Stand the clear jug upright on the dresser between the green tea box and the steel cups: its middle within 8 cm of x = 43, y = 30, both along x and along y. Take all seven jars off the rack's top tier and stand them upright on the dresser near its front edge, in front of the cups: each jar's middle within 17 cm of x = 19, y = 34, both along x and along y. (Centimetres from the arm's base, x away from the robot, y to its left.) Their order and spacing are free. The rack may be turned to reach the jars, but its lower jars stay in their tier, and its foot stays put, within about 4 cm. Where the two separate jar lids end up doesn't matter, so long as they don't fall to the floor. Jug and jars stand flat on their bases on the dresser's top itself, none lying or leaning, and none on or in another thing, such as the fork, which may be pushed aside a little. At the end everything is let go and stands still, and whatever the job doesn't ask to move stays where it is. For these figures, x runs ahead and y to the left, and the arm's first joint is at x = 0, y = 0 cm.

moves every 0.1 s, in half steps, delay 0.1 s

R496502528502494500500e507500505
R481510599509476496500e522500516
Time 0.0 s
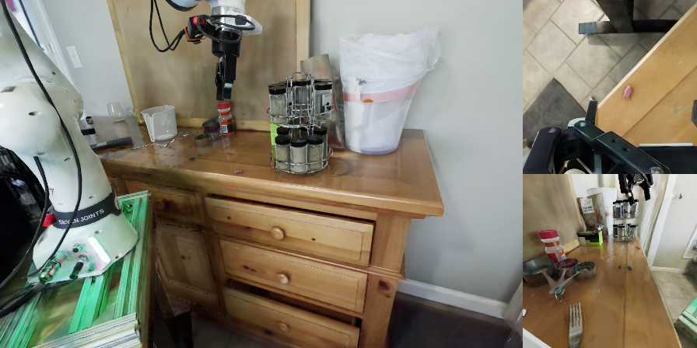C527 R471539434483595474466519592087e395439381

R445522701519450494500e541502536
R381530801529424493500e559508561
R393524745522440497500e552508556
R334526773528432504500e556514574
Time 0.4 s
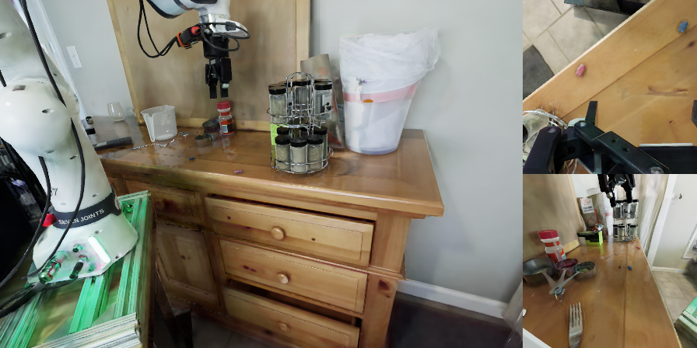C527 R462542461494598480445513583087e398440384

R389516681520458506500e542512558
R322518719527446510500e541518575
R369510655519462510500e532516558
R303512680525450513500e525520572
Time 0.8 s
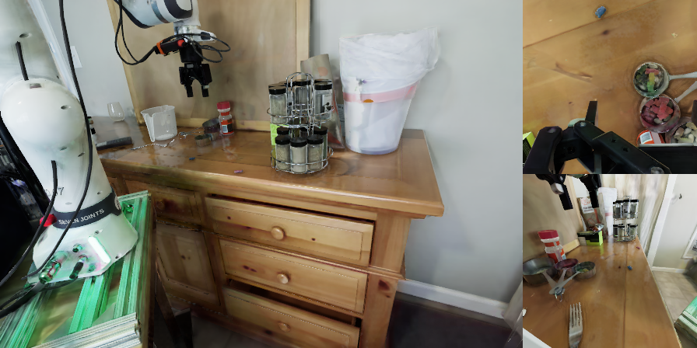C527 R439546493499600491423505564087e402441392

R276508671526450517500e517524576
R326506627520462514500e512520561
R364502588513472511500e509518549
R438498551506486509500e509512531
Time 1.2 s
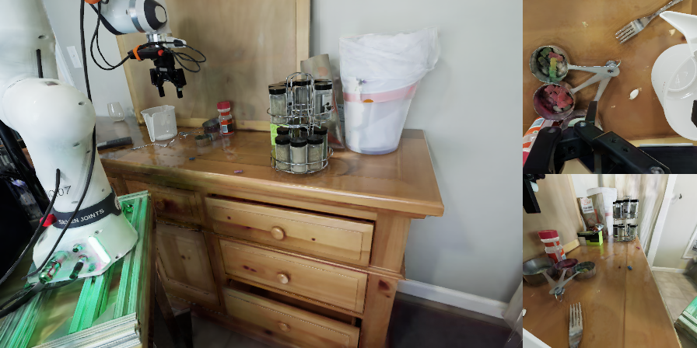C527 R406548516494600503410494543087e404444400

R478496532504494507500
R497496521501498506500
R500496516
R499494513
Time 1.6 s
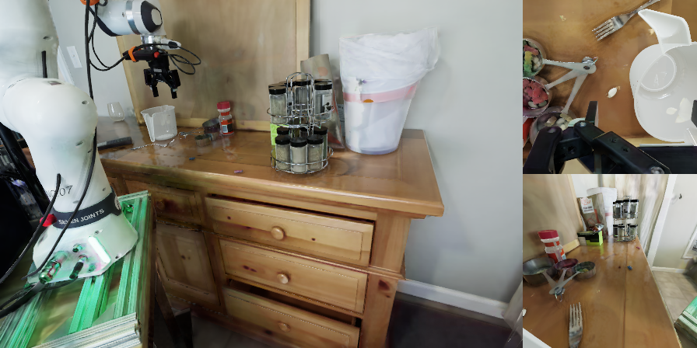C527 R404548518493600503409492541087e404444403

R496494511
R496494509
R497496505
hold
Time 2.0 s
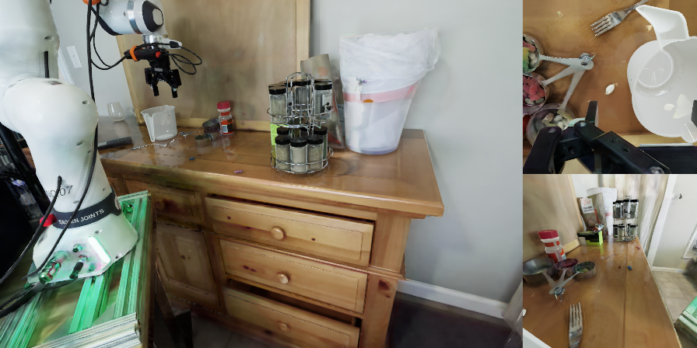C527 R403547520492600504409491540087e405445403

hold
R499500496
R499500496
R499500496
hold
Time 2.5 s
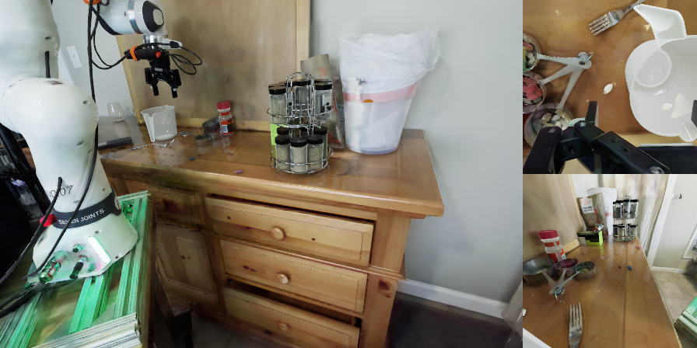C527 R403547520491600504409490540087e405445404

hold
hold
hold
R502530502500500500460
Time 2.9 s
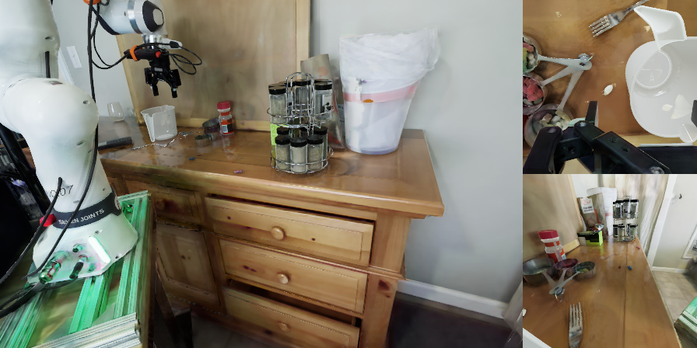C527 R403547520491600504409490540087e405445404

R505560503500500500460
R507566503502500500461
R510584506502500498471
R512592508503500495481
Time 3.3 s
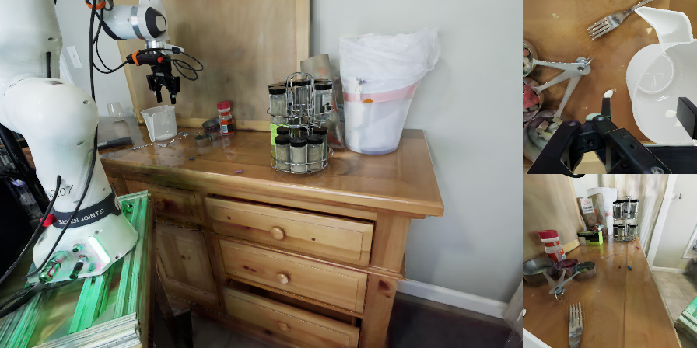C527 R403555520489599502409489541056e407446407

R512580508505498495490
R510554506505500495460
R507528503505500493460
R507510503505500493460
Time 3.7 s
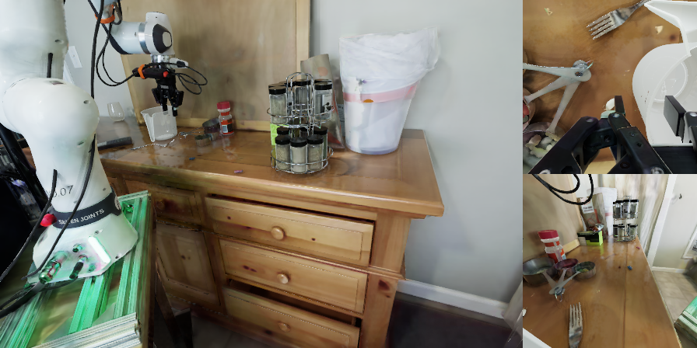C527 R404564520488599502409488540033e410449411

R507502503505500493468
R509502502505500493477
R509502502505502493487
R508502500505502493500
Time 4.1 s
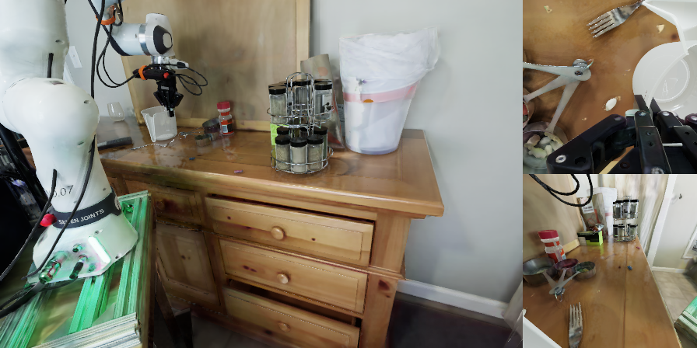C527 R404564521489599502409489539005e410449411

R505502497503502495500
R503502495
R503502493
R503502493
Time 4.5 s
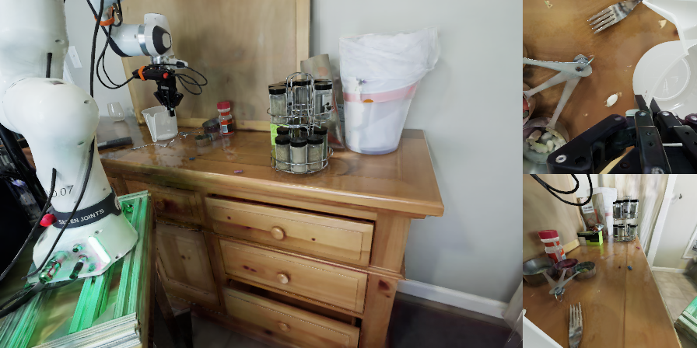C527 R404564521491599504409490540005e409449411

R503502495
R503502495
R503454495
R503404495
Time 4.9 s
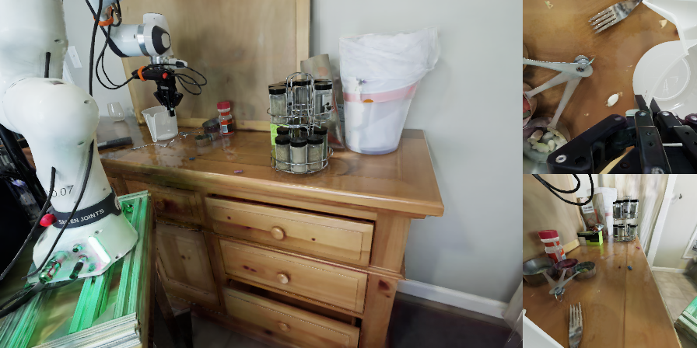C527 R404564521491600504409490540005e408448409

R520360487
R534330480
R523364483
R508412488500496508496
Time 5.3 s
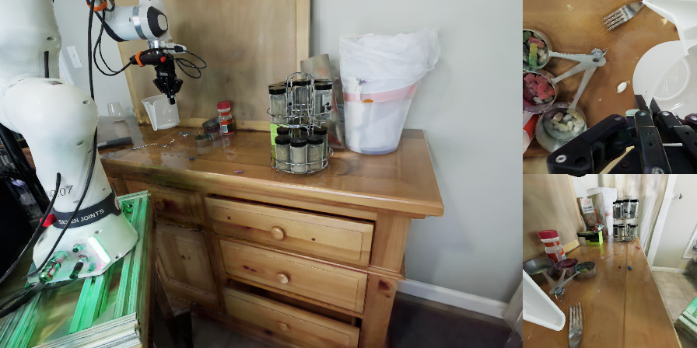C527 R410546519495600504410494542005e405445404

R493458495498496509496
R484484502498494511496
R482490504498494511496
R483490506498494511496
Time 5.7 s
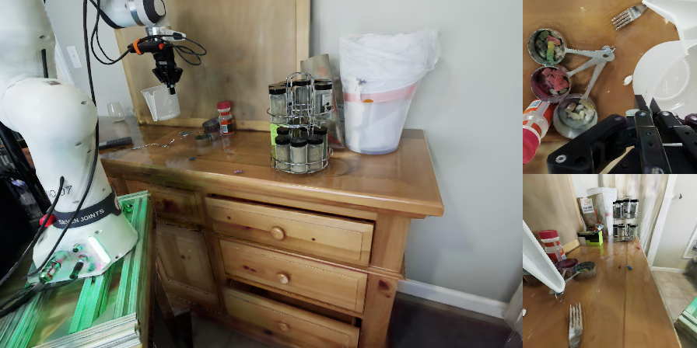C527 R411542518496600505409494542005e403443400

R487490505498496511496
R492490508499498506496
R496492509
R497496507
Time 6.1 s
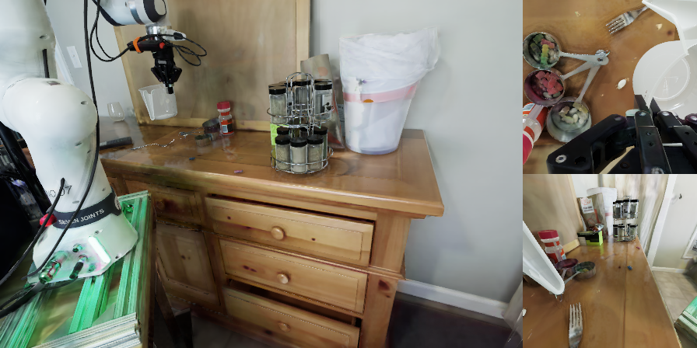C527 R410541517492600504409491541005e404443400

R497500505
hold
hold
hold
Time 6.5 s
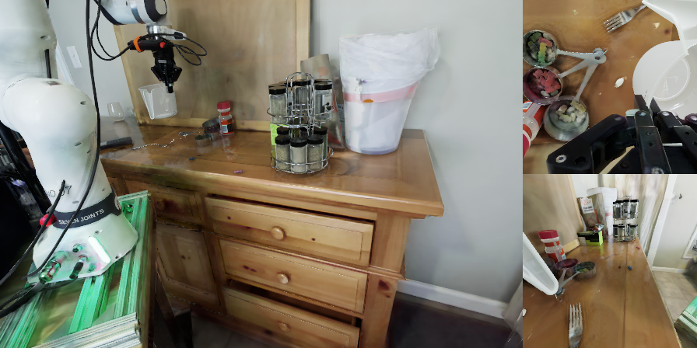C527 R409541518491600504409490540005e404444401

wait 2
R527500484
R552500468500504500496
R573500453500506500496
R562500455500506500496
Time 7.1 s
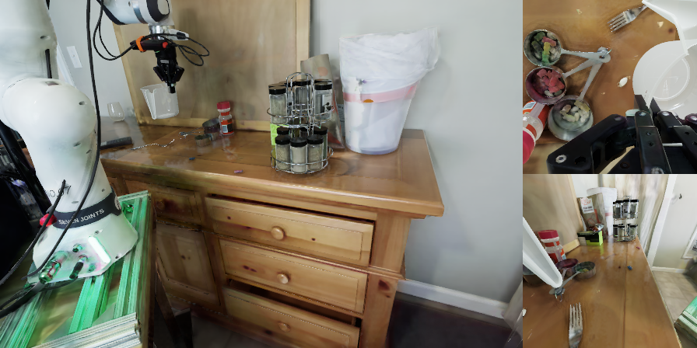C527 R414541517490599504410490542005e405444400

R564500447502506498496
R563500441502506498496
R573500434501508496496
R557498444501506496496
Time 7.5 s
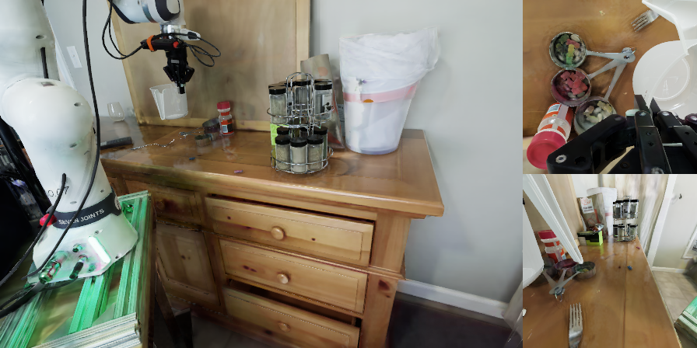C527 R423542512490599503411489544005e405443398

R559498444501506496496
R563498441502506498496
R571500435502508498496
R556500446503506497496
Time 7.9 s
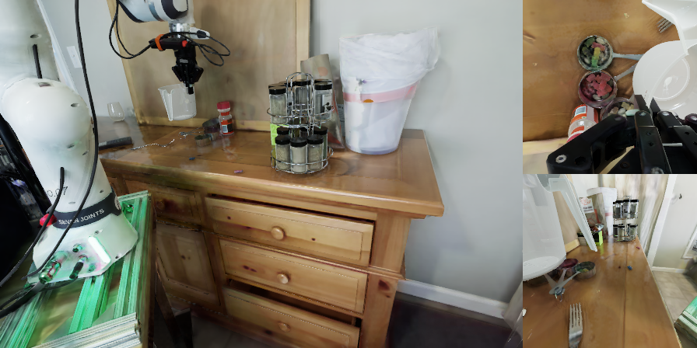C527 R434542506490599503413490548005e405442394

R559500446503506497496
R561500445503506497496
R573500441503508497496
R556500450503506497496
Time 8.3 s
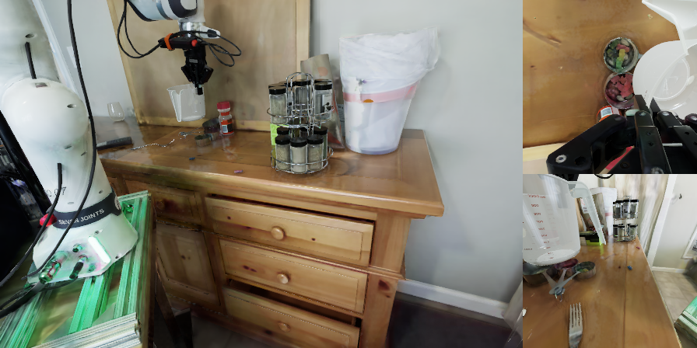C527 R443542500490599504414490550005e405441392

R559500452503506497496
R563500451503508497496
R574500448503508497496
R558500456503506497496
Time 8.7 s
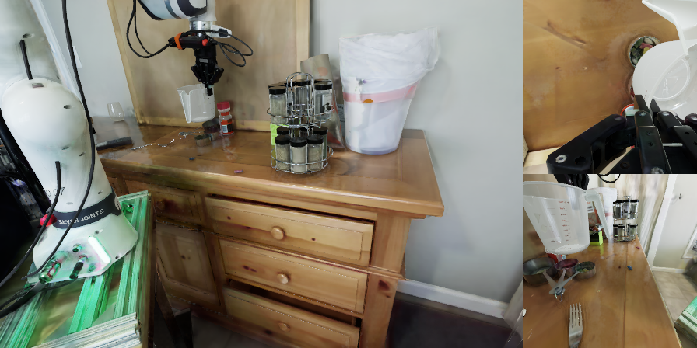C527 R454542494491599504416490554005e405441391

R563502459502506498496
R565504461502506498496
R577504458502506498496
R562504467
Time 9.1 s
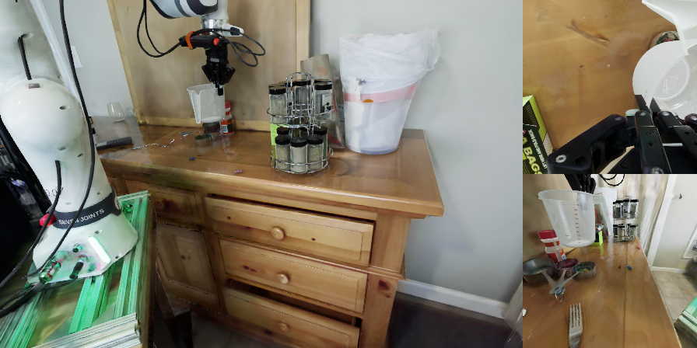C527 R464542488491599505418489557005e407441390

R570508472501504496496
R577510477501506496496
R591512477501506496496
R577510485
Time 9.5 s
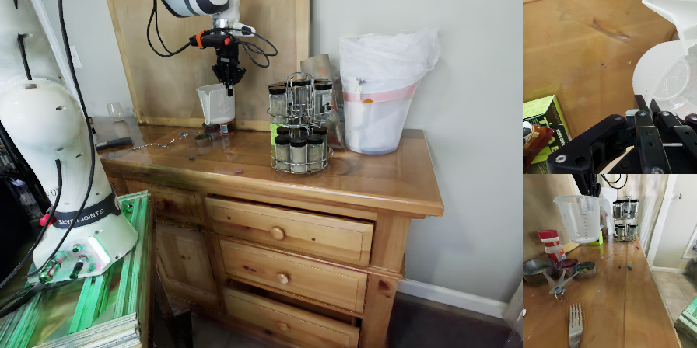C527 R472543484490599506420489559005e409441390

R577526487499504496496
R577540487499504494496
R585552485499504494496
R577572487499504494496
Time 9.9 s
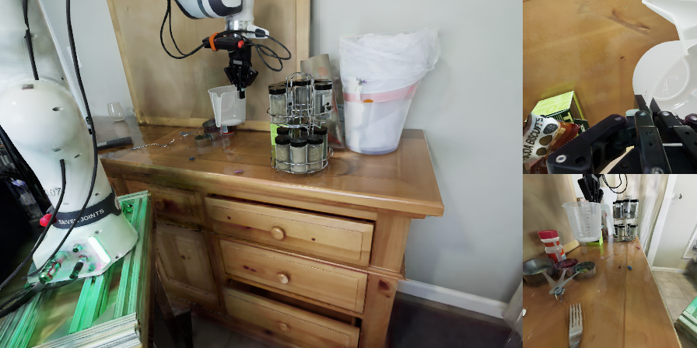C527 R483547481490599506422488562005e415443392

R563586490499502494496
R550596495499500494496
R534572498498498492496
R522554497498496492496
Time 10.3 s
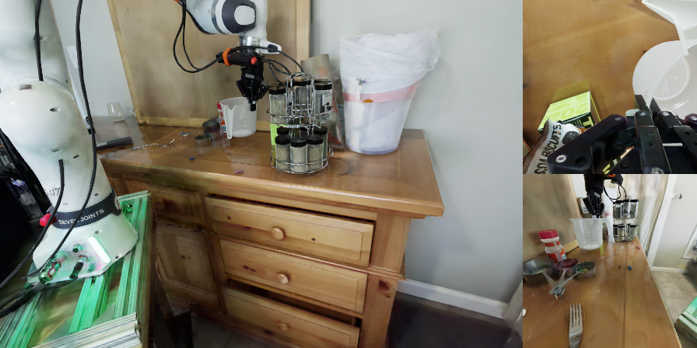C527 R490559480489599506424488564005e421446396

R516538496500496492496
R513524495500498492496
R513518493500498492496
R510514492500498492496
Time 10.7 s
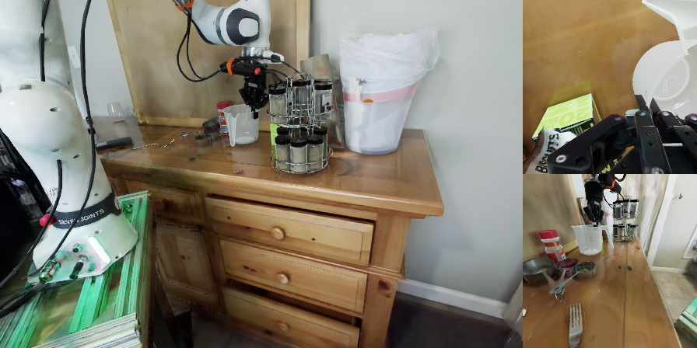C527 R491563481489599506424487563005e424447398

R510512490500498492496
R510510490498498492526
R508508490498498492526
R510508490498498492524
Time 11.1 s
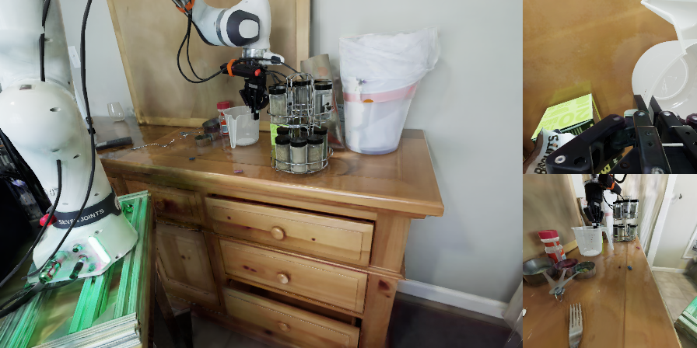C527 R491564481489599507424487563016e424447398

R510506490498498492515
R506456490499498494533
R502406491499498494528
R499406494499500496525
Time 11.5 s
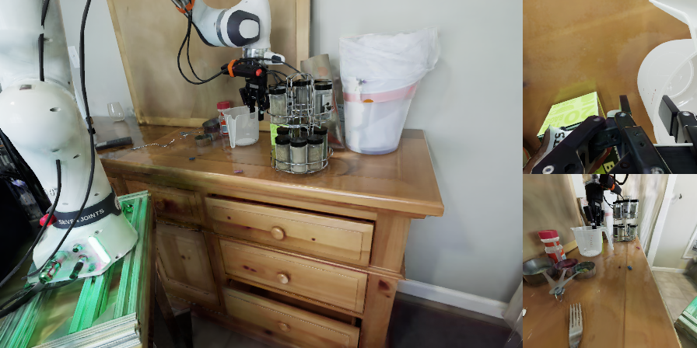C527 R493562481492599507423489563043e423447397

R494424493500500498516
R492458494498500500507
R490484494
R491496496
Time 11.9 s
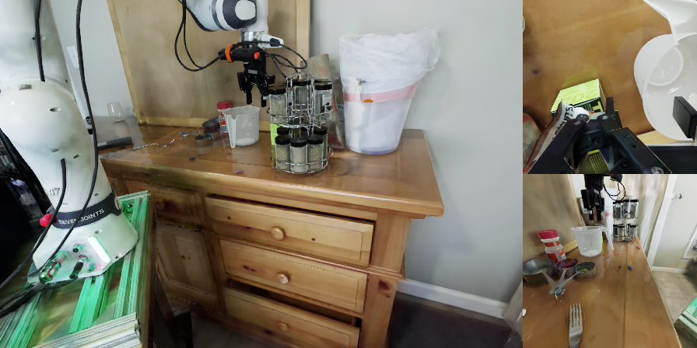C527 R493553480494600507422491562059e420445394

R491498496
R493496497
R496496501
R498494502
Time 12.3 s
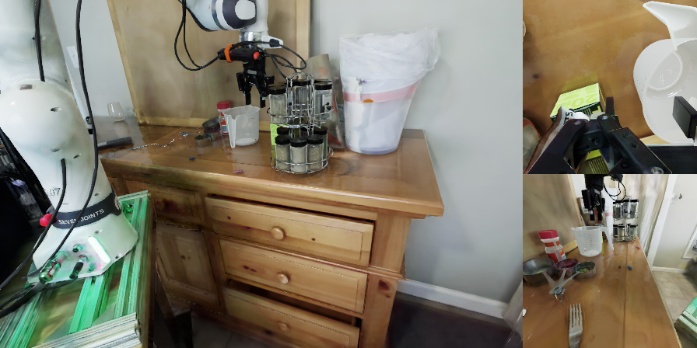C527 R492553479493600506422491562059e420445394

R498494502
R500496502
hold
hold
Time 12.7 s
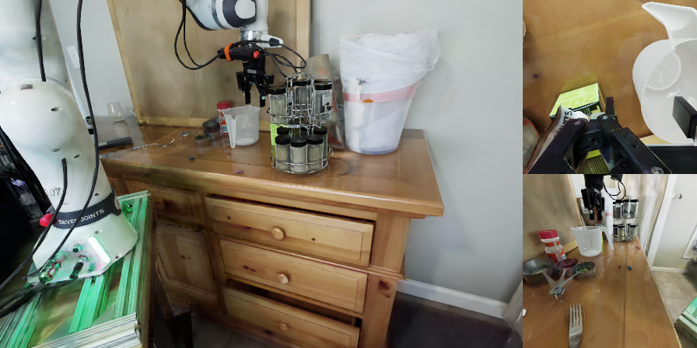C527 R492552480493600506422491562059e419445394

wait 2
R504478491500498500500e492496492
R517420459499492496500e469486470
R530342415496484493500e438474444
R532274368495478487500e404466419
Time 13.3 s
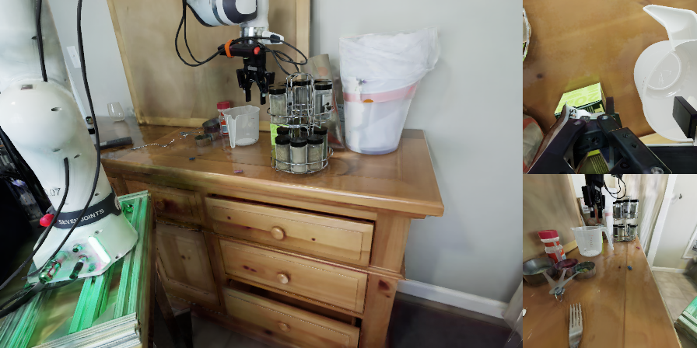C527 R494545476492600505421491561059e416443391

R522314386495482489500e417474431
R505310370495480487500e406478429
R489334369493480489500e411486440
R487370388492482492500e428492455
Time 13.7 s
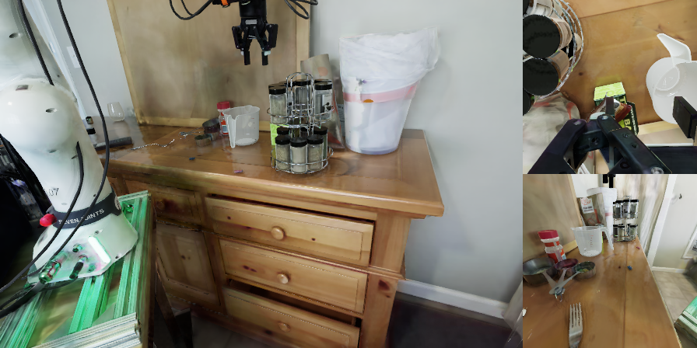C527 R495513458497600503416496554059e405440382

R493422426494488493500e453496474
R501470461495492495500
R509504484495494497500
R513516493495494497500
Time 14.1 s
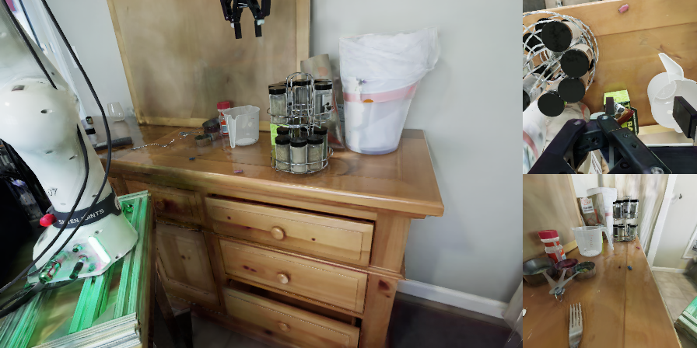C527 R493501449499600502415498552059e397439377

R515518493495494497500
R513516495495494497500
R512512497
R510508500
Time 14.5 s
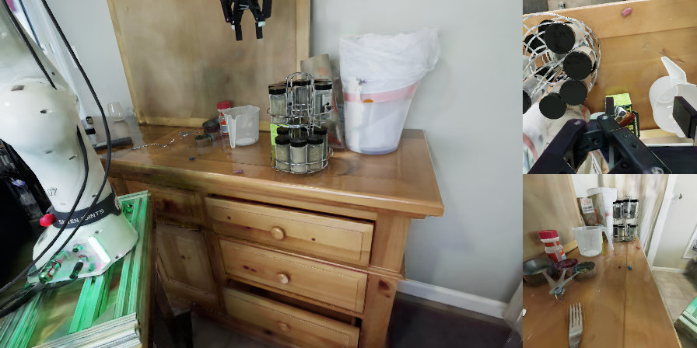C527 R494503448499600500414499550059e398439377

R509504502
R505500503
hold
hold
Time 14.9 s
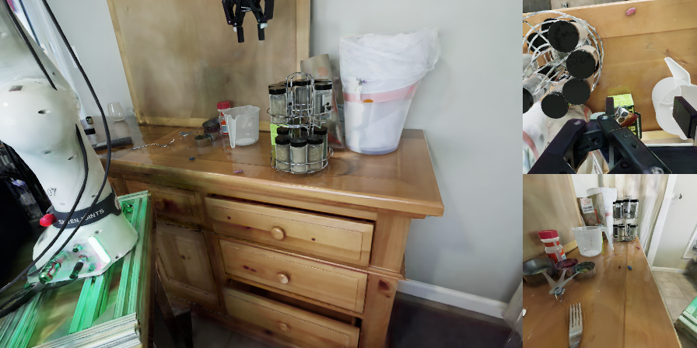C527 R495503448500600500413500549059e398439378

hold
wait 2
R538538448500504500500e503500495
R595610347500508500500e509500486
R608644297500508502500e510500481
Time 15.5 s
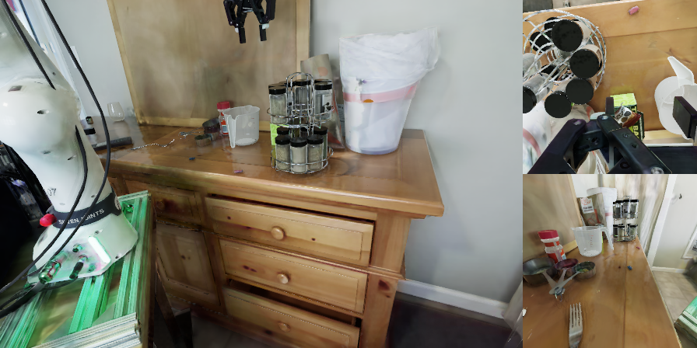C527 R498505445501600500413501550059e398439378

R578618335501506504500e509500484
R531568411
R502520483
R491496514
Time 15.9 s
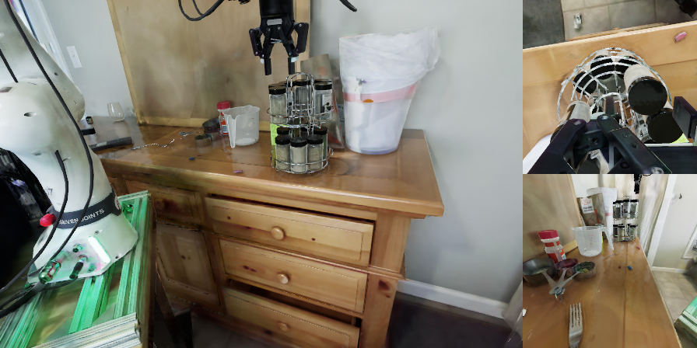C527 R510523420499600499415500553059e400439376

R491492514
R494494508
R498496500
R499500496
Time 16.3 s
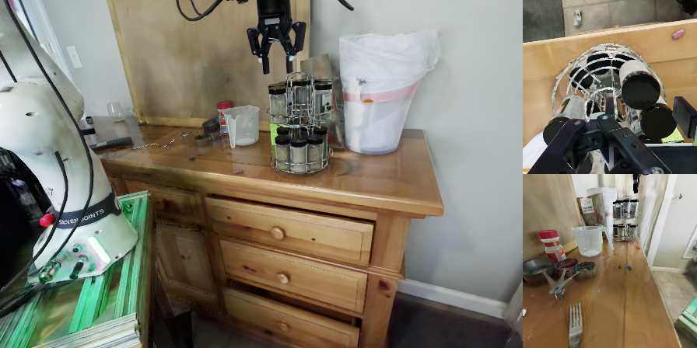C527 R509521423500600500414500552059e400439376

R499502494
R499504494
R499502496
hold
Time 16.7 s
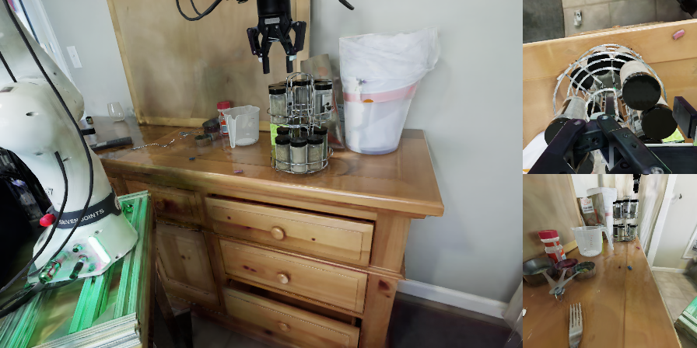C527 R509521422500600500415500552059e400439376

hold
hold
hold
hold
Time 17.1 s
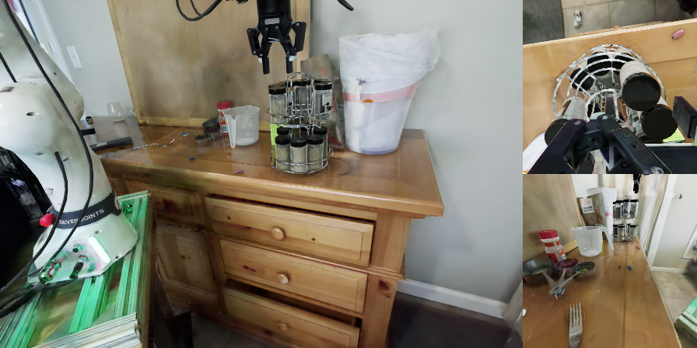C527 R509522422500600500415500553059e400439376

hold
R498518498
R498534498
R498544500
R502544502
R505538503
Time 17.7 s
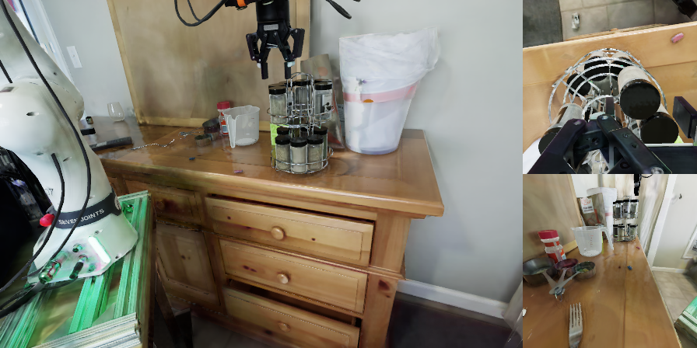C527 R508526422499600499415499553059e400439376

R509528504
R509524504
R511522504
R511524504
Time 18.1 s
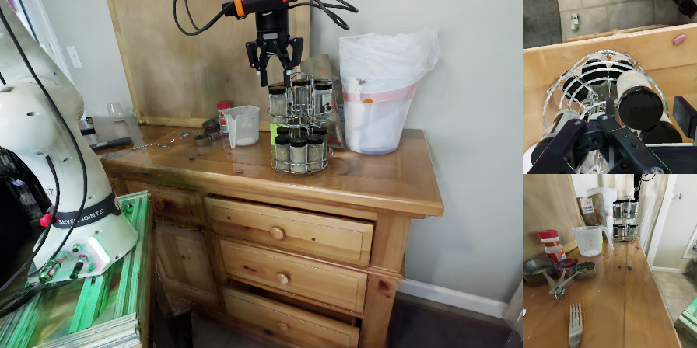C527 R507529422499600499415499553059e400439376

R512526506
R512524506
R512518506
R512512506
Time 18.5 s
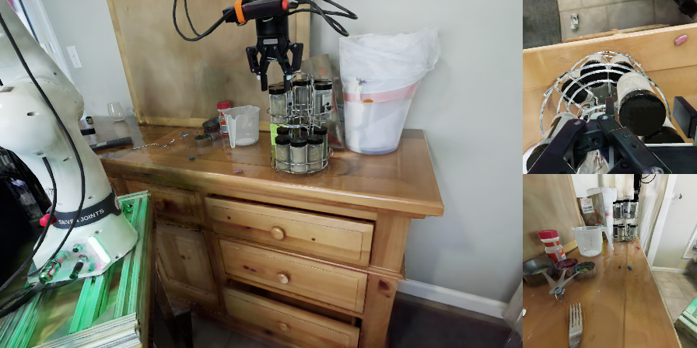C527 R507532422499600499415499553059e400439376

R512508506
R511506504
R511506504
R507506503
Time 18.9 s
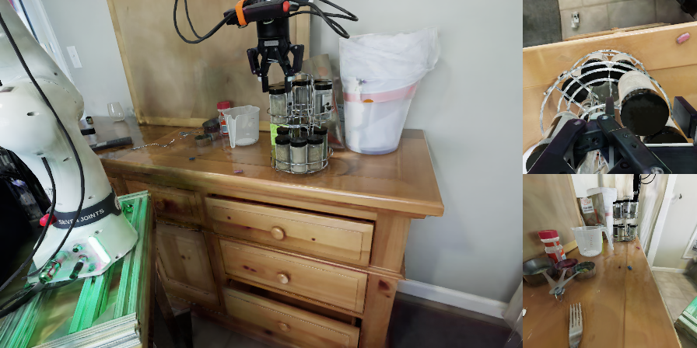C527 R508533422500600500415500553059e401439376

R504504501
hold
hold
hold
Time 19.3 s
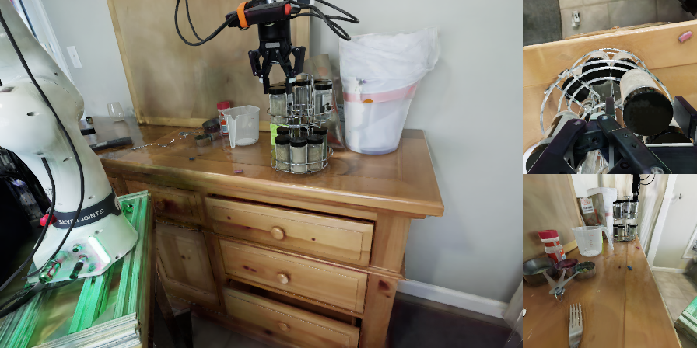C527 R509533422500600500415500553059e401439376

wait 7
R500496500500500500460
R500496500500500500460
R500498500500500500460
R500498498500500500460
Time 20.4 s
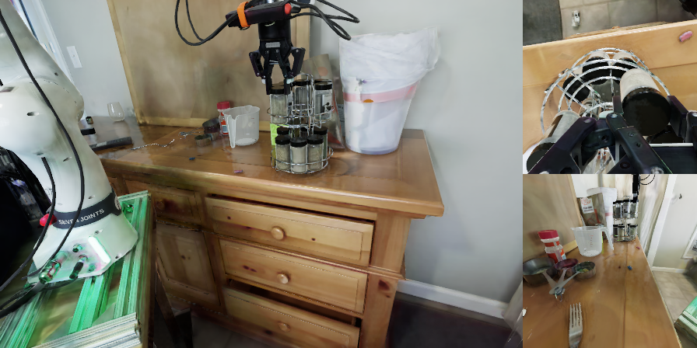C527 R509533422500600500415500553045e401439376

R500498498500500500460
R500498498500500500460
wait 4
R500450498
R498400498
